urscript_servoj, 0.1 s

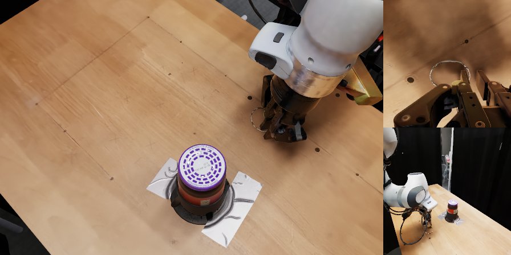R joints 7 25 3 -138 -33 169 70, 492 111 14, 13 -7 -99, 48 88 0, 17. Camera 796 236 597, -31 -34 -89, -74 67 0
servoj([0.1281, 0.4331, 0.0471, -2.4010, -0.5792, 2.9476, 1.2161])
rq_move(205)

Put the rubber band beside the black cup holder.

servoj([0.1270, 0.4480, 0.0457, -2.3988, -0.5797, 2.9566, 1.2154])
rq_move(255)
